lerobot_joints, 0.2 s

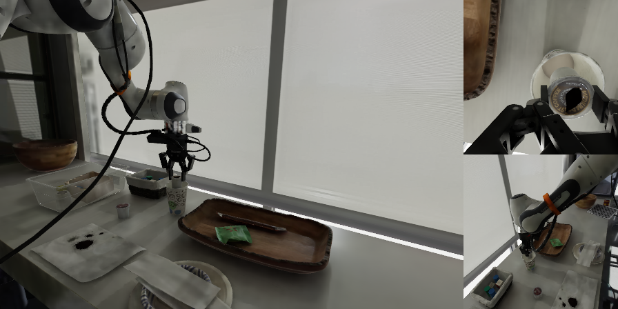R joints 10 31 3 -98 -4 129 0, 650 150 143, -2 -1 -100, -26 97 -1, 48. Camera 0 -457 445, 84 48 -23, 50 -86 4
{"j1.pos": 10.3, "j2.pos": 31.3, "j3.pos": 3.2, "j4.pos": -98.1, "j5.pos": -3.5, "j6.pos": 129.0, "j7.pos": -0.5, "grip.pos": 54}

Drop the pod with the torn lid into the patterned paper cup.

{"j1.pos": 10.2, "j2.pos": 31.7, "j3.pos": 3.4, "j4.pos": -98.6, "j5.pos": -3.2, "j6.pos": 131.1, "j7.pos": -0.6, "grip.pos": 9}
